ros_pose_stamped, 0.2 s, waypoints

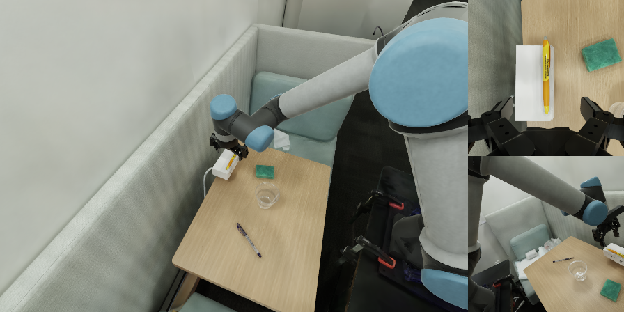R 653 -4 154, 3 -25 -97, -99 -14 0, 85. Camera 362 502 817, 31 -58 -75, -85 -53 6
pose: {position: {x: 0.6526, y: -0.0041, z: 0.1541}, orientation: {x: 0.749, y: -0.650, z: 0.097, w: 0.086}}
gripper: {position: 0.0849}

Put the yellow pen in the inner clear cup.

pose: {position: {x: 0.6526, y: -0.0041, z: 0.1462}, orientation: {x: 0.748, y: -0.650, z: 0.098, w: 0.086}}
gripper: {position: 0.0450}
